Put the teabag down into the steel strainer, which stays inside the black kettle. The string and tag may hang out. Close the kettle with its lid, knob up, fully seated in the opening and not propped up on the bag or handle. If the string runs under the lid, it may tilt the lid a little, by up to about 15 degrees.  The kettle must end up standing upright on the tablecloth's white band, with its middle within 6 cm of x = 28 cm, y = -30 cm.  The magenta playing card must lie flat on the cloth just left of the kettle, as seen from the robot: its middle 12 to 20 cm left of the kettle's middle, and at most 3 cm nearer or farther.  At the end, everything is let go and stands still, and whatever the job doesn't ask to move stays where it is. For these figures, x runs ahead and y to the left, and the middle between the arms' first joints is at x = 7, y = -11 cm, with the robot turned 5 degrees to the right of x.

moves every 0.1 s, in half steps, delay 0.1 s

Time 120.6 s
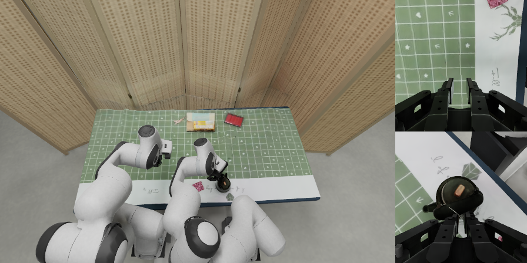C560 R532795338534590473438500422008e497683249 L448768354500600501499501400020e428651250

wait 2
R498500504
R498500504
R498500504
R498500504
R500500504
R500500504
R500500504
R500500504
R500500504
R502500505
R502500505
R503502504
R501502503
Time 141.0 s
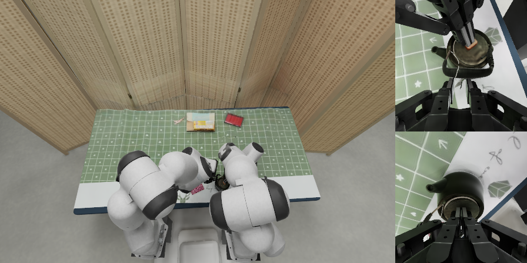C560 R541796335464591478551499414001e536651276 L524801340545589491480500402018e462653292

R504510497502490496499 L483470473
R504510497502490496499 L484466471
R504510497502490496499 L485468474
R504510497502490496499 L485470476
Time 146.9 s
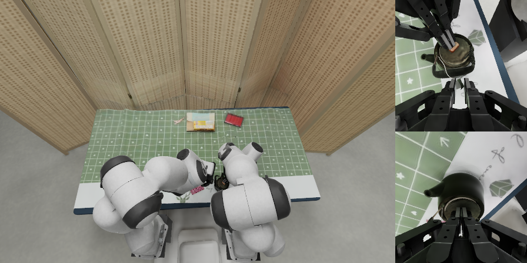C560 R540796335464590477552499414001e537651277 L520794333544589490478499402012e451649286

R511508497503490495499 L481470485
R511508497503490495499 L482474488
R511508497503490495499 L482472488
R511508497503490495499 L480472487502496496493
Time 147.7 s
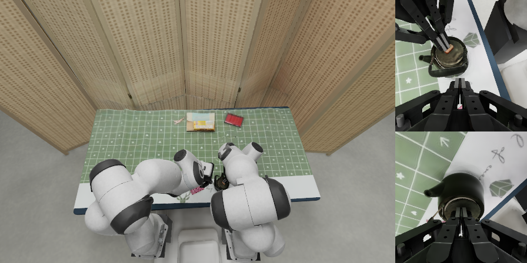C560 R540796335464590477552499414001e537651277 L519790331546588490478500402001e445648283

R511508497503490495499
R511508497503490495499
R511508497503490495499
R511508497503490495499
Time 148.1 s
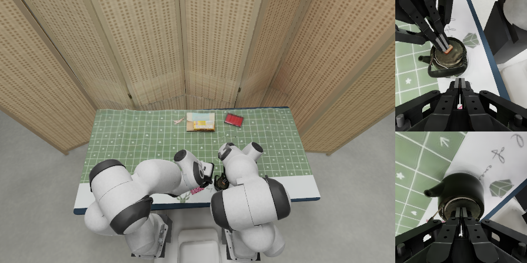C560 R540796335464590477552499414001e537651277 L519790331546588489478500402001e445648283

R511508497503490495499
R511508497503490495499
R511508497503490495499
R511508497503490495499
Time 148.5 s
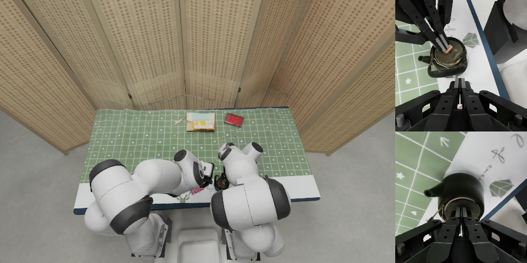C560 R540796335464590477552499414001e537651277 L519790331546588489478500402001e445648283

R511508497503490495499
R511508497503490495499
R511508497503490495499
R511508497503490495499
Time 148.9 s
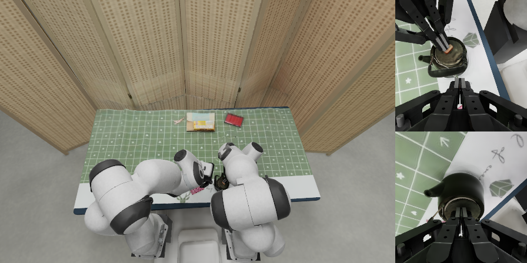C560 R540796335464590477552499414001e537651277 L519790331546588489478500402001e445648283

R511508497503490495499
R511508497503490495499
R511508497503490495499
R511508497503490495499
R511508497503490495499
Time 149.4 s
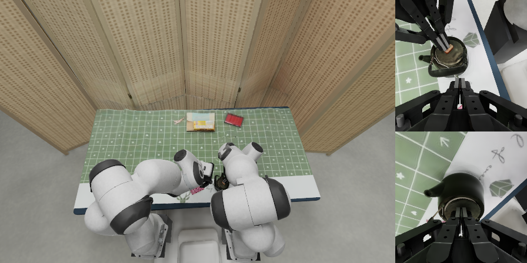C560 R540796335464590477552499414001e537651277 L519790331546588489478500402001e445648283

R511508497503490495499
R511508497503490495499
R511508497503490495499
R511508497503490495499
R511508497503490495499
R511508497503490495499
R511508497503490495499
R511508497503490495499
R511508497503490495499
R511508497503490495499
R511508497503490495499
R511508497503490495499
R511510497503490495499 L500514504501488498527
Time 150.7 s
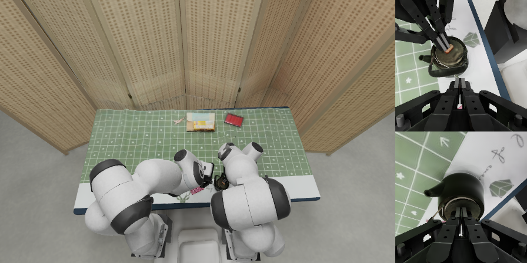C560 R540796335464590477552499414001e537651277 L519790331545588489478499402001e445648283

R511512497503490495499 L501526512503478499527
R508514498503490495499 L505538512503478499526
R508514498502492496499 L509544509504486502514
R508514498502492496499 L514542508504492502500
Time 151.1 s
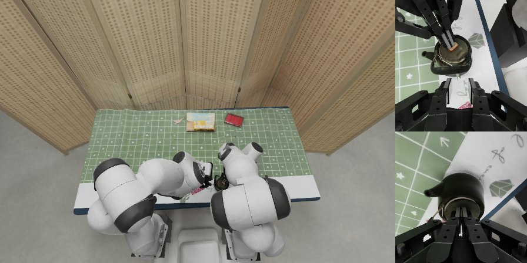C560 R540796335464590477552499415001e537651277 L519792332548588493487499401027e448648284

R508514498502492496499 L512530507505496503500
R508516498503490495499 L512524507505498503500
R508516498503490495499 L512520504506498501500
R508518498503490495499 L512518504506498501500
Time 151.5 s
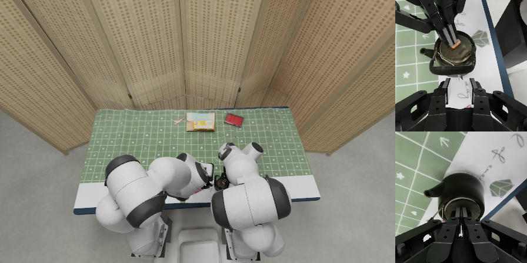C560 R540797335463590477552500414001e537651277 L520797332547588493490498401028e454650287

R508518498503490495499 L508516502506500501500
R505520498503490495499 L508516502
R505520498503490495499 L509516500
R505520498503490495499e515498519 L507512499506500501472
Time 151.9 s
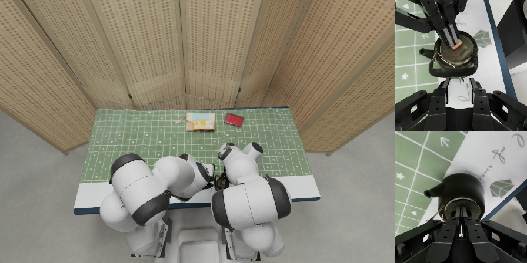C560 R540797335463590477552499414001e537651277 L522799333547588493490498401028e458651288

R505520498503490495499e513498518 L504508500506500501472
R506518497503492495499 L503504499506500501473
R506518497505492496499 L502500501506500501488
R506516497505492496499
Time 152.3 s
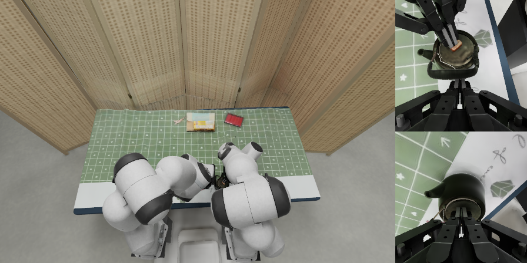C560 R540797335464590477552499415001e537651278 L522801333546588493490498401001e460652289

R506516497505492496499
R506516497505492496499
R506516497505492496499
R506516497505492496499
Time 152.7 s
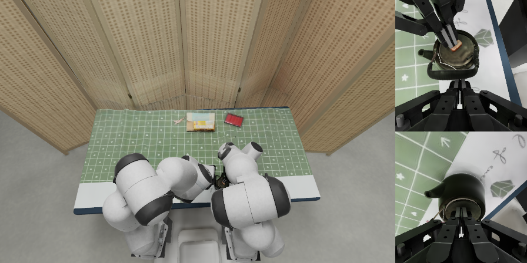C560 R540797335464590477552499415001e537651278 L522801333546589496490501401002e460652289

R506516497505492496499
R506516497505492496499
R506516497505492496499
R506516497505492496499
R506516497505492496499
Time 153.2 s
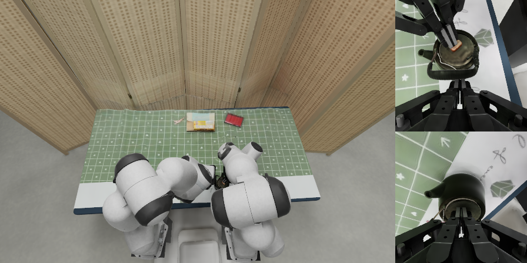C560 R540797335464590477552499415001e537651278 L522801333546589496490501401002e460652288

R506516497505492496499
R506516497505492496499
R506516497505492496499
R506516497505492496499
R506516497505492496499
R506516497505492496499
R506516497505492496499 L500494500
R506516497505492496499 L497490501
R506516497505492496499 L496488503
R506516497505492496499 L496482503
R506516497505492496499 L495476502
R506516497505492496499 L495474502
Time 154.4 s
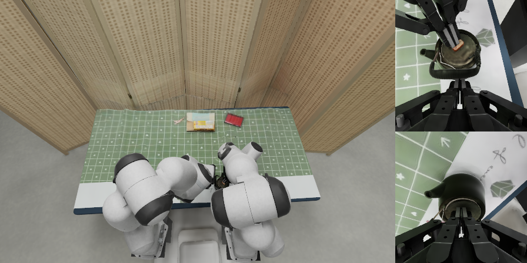C560 R540797335464590477552499415001e537651278 L522801333546589496490501401002e460652289

R506516497505492496499 L496468500
R506516497505492496499 L496464498
R506516497505492496499 L495466497
R506516497505492496499 L493464492
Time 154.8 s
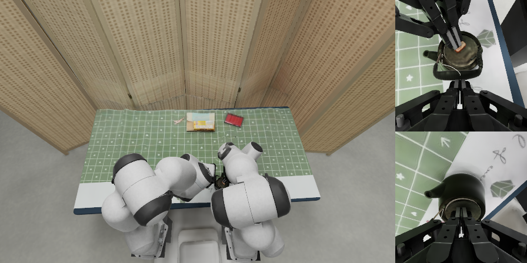C560 R540797335464590477552499415001e537651278 L523799334546589496489501401002e459651288

R506516497505492496499 L492464489
R506516497505492496499 L490466488
R506516497505492496499 L489466483
R506516497505492496499 L489466478
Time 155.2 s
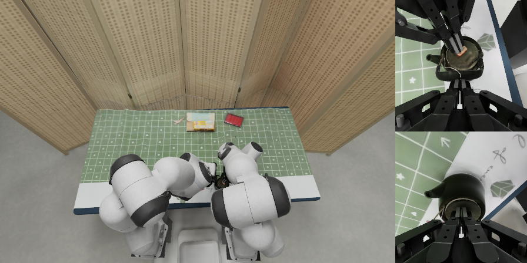C560 R540797335464590477552499415001e537651278 L524797335546589496489501401002e457651287

R506516497505492496499 L487470477
R506516497505492496499 L487470473
R506516497505492496499 L487470468
R506516497505492496499 L486472467
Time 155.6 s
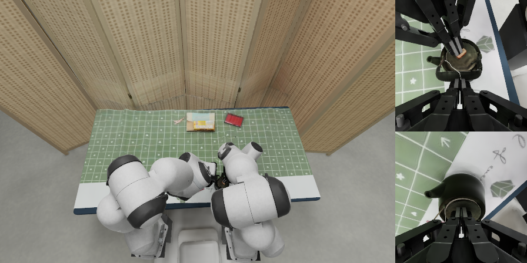C560 R540797335464590477552499415001e537651278 L524795334546589496490500401002e455650286

R506516497505492496499 L485470465
R506516497505492496499 L485468465
R506516497505492496499 L486470467
R506516497505492496499 L485470469
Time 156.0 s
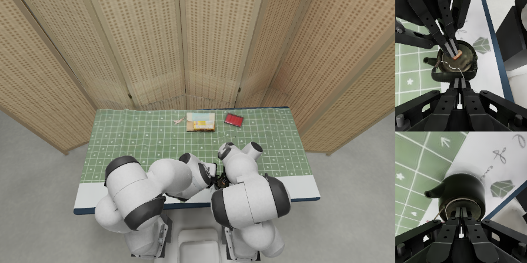C560 R540797335464590477552499415001e537651278 L524794333546588495490500400002e454649286

R506516497505492496499 L484468466
R506516497505492496499 L483468468
R507516495505492496499 L483468468
R509516496505492496499 L484470471
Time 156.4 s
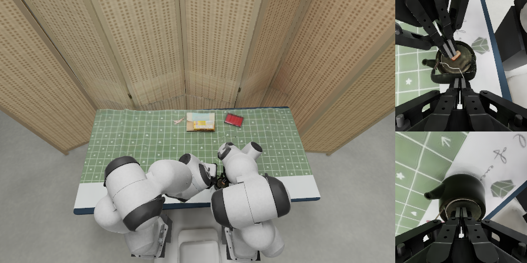C560 R540797335464590477552499415001e537651278 L524794332546589495490499400002e453649285

R509516496505492496499 L485472474
R511516497505494496499 L485474476
R511516497505494496499 L486474479
R514516496505494496499 L492474482
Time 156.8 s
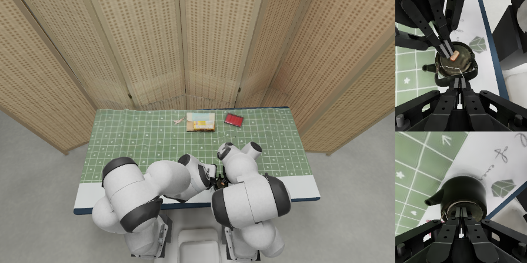C560 R539797335464590476553499415001e538651278 L523794330545589495490499401002e452649284

R514514496505494496499 L497474489
R514514496505494496499 L502478496
R515514497505494496499 L505484503
R515514497505494496499 L507490504
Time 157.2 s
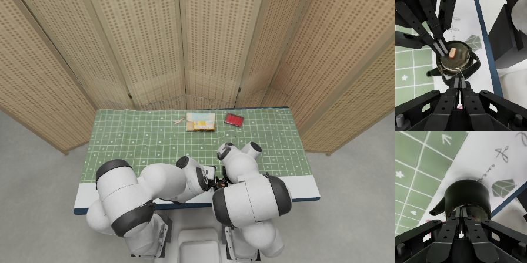C560 R539798335464590476553499415001e538650279 L521791328545589496490500401002e448648282

R514514496505494496499 L506498506
R514512496505494496499 L503506506
R514512496505494496499 L502508505
R514512496505494496499 L502508505
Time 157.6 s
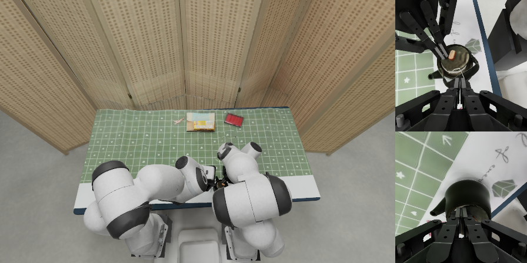C560 R539798335464590477553499415001e538650279 L522789328547588496490501401002e446648281

R514512496505494496499 L502508505
R514512496505494496499 L502508505
R514512496505494496499 L502508505
R514512496505494496499 L502508505
R514512496505494496499 L502508505
R514512496505494496499 L502508505
R514512496505494496499 L504506505
R514512496503494495499 L504506505
R514512496503494495499 L503504504
R514512496505494496499 L501504503
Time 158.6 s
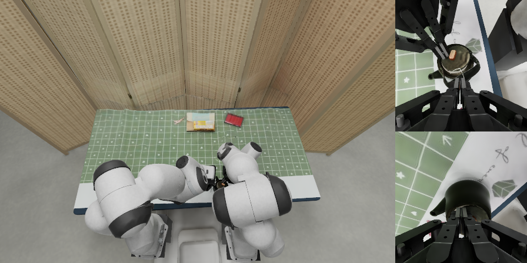C560 R539798335464590477553499415001e538650279 L522790328546589496490500401002e447648281

R514512496505494496499
R514512496505494496499
R514512496505494496499
R514512496505494496499
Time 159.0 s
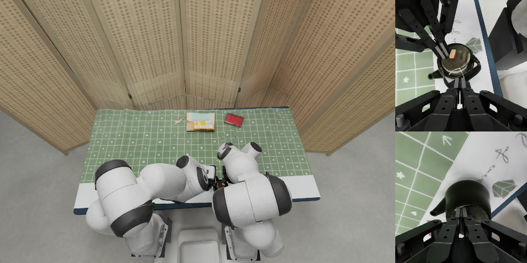C560 R539798335464590477553499415001e538650279 L522790328546589495490500401002e447648282

R514512496503494495499
R506506497503494495499
R500498500505494496499
R502480501505494496499
R504462502503494495499
R507446504503494495499
R511436508506492494499
R513448509507492490499
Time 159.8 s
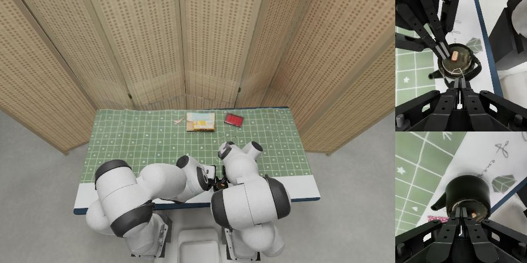C560 R539796335461589476552499415001e537651277 L522790328546589496490500401002e447648282

R513462505507492488499
R511476501506492489499
R508482498505492491499
R508486498504494493499
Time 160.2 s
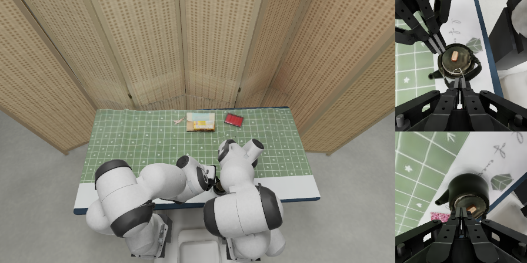C560 R539791336463590477553500415001e531652271 L522790328546589496490500401002e447648282

R506486497504494493499
R508488498502494492499
R509492496502496492499
R509496496501496494499
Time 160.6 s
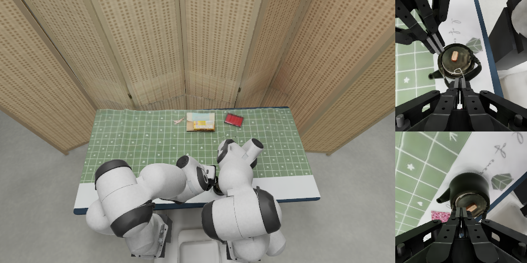C560 R539789336464590477554501416001e530653269 L522790328546589496490500401002e447648282

R510500494
R507502495
R504504497
hold
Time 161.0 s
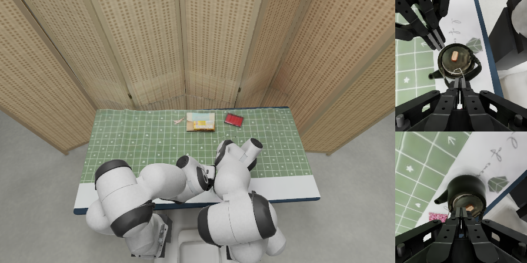C560 R540789336467592478556500417001e527654266 L522790328546589496490500401002e447648282

hold
R496502503
R496502503
R496502503
R496502503
R496502503
R496502503
R496502503
hold
R500500504
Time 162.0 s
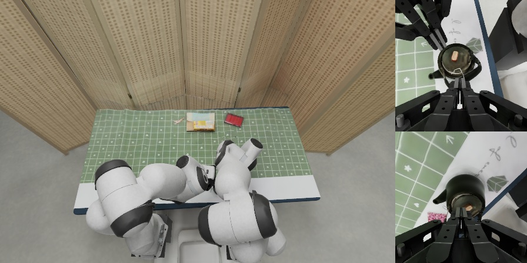C560 R540789335467591477556499417001e528654266 L522790328546589496490500401002e447648282

R502500505
R501498507
R501498507
R502498505
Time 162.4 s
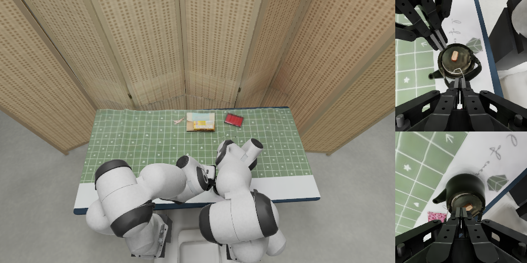C560 R540789335466591477555499417001e528654267 L522790328546589496490500401002e447648282

hold
hold
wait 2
R511486506501494498499 L490502490
R520472513503486495499 L481504481
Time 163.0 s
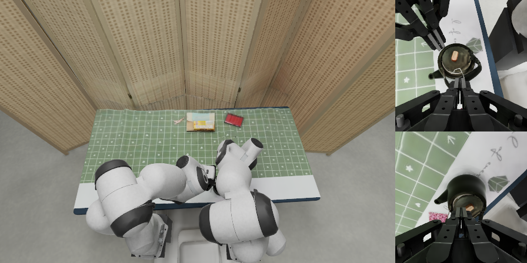C560 R540789336466591477556499417001e528654267 L522790328546589496490500401002e447648282

R532454521506478494534 L477512476
R534440525506472494534 L474520472
R537434524507470495534 L478518477500500500533
R541430522508468493521 L485512481499502502533
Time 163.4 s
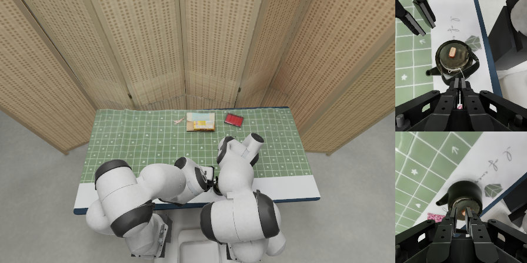C560 R544785339471592476562499421014e529653267 L520792327547588496491500400002e447648282

R537438515508472493509 L480492482501502503533
R532444508506474492500 L474472486500502504521
R519460499504482493500 L454450493500500509509
R511472492503488495500 L438430505501496512500
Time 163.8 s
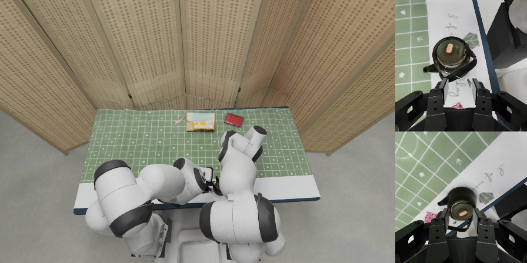C560 R550777344476594475572500430035e529654266 L518792326546589495489500401035e445648281

R505482487502492496500 L431422511503494511500
R503486486501492498500 L429428510502494510500
R501488485501494498500 L435442504502496510500
R501488485501494498500 L442456503501496512500
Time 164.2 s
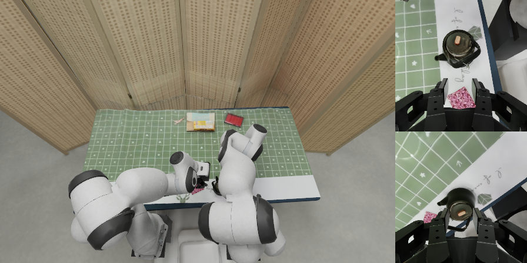C560 R550775344477594475573500432035e528654265 L511782331540591497491501400035e433647273

R504488488 L452468501501496512500
R506490494 L461478497501496512500
R505494496 L469484495501498512500
R504498497e477512492 L472488492501498512500
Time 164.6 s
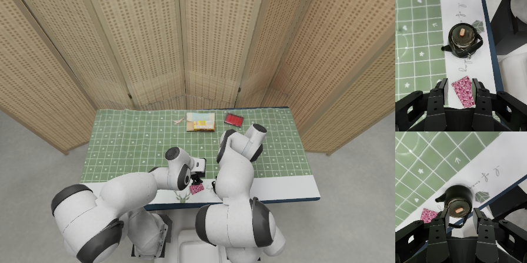C560 R551774343478594474575499434035e525655264 L505777333537593498492501400035e426648264

R501504498e484508496 L474488493501498512500
R498506499 L474488493499498511500e495508454
R493506501 L475486496500498509500e496510452
R492506502 L477484497502498510500
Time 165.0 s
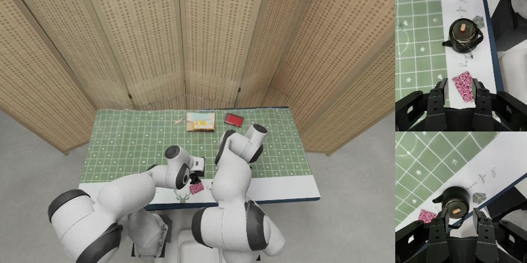C560 R552773342480595475575499434035e523657262 L503776334534594498492500400035e426648261

R494504503 L483486498502498508500
R495502504 L487490495501498507500
R498500504 L490492493499498506500
L491496491499498506500
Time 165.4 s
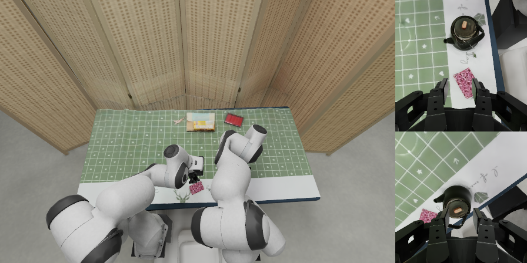C560 R551774342479594475575499434035e522657263 L501775335533594498493501400035e426649258

L493496492499498506500
L493496492499498506500
L495494493
L496494495
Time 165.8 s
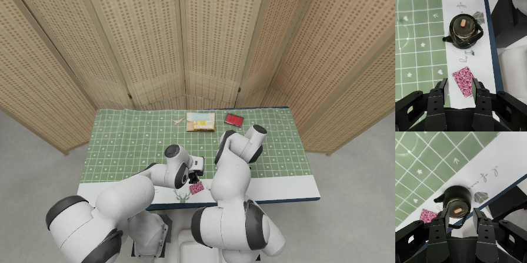C560 R551774342479594475575499434035e522657263 L500775334532595498493500400035e426649258

L496496498
hold
L496502498
L496504498
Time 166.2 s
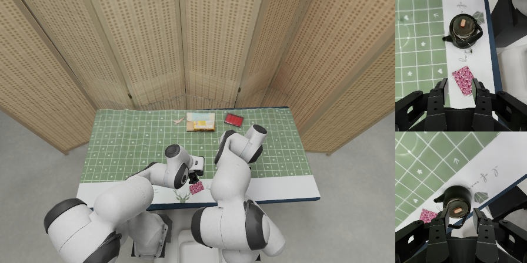C560 R551774342479594475575499434035e522657263 L500774334531595498494500400035e426649256

L497504496
L498504499
hold
hold
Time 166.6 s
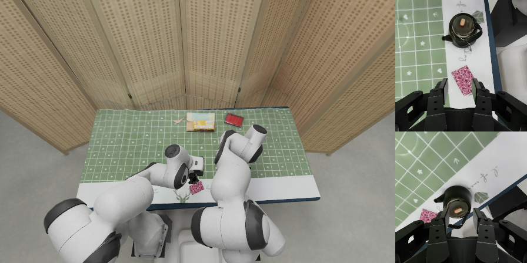C560 R551774343479594475575499434035e522657263 L500774334531595498494500400035e426649256

hold
hold
hold
hold
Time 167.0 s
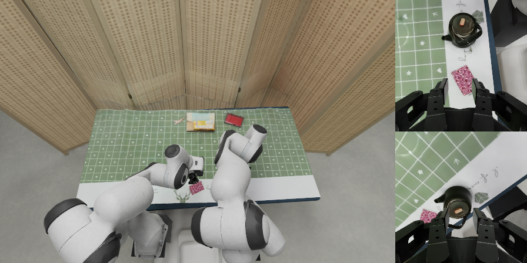C560 R551774343479595475575500434035e522657263 L500774334531595498494500400035e426649256

hold
hold
hold
hold
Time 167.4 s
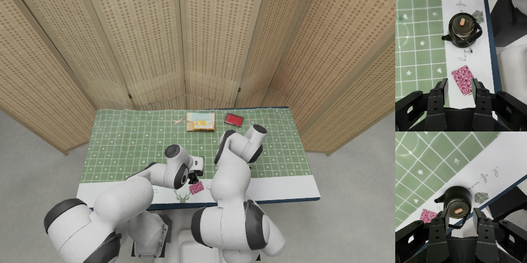C560 R551774343479595475575500434035e522657263 L500774334531595498494500400035e426649256

hold
hold
hold
hold
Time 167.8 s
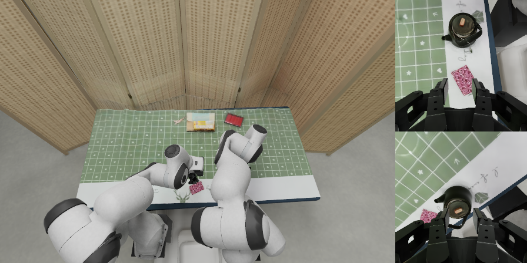C560 R551774343479595475575500434035e522657263 L500774334531595498494500400035e426649256

hold
hold
hold
hold
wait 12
done
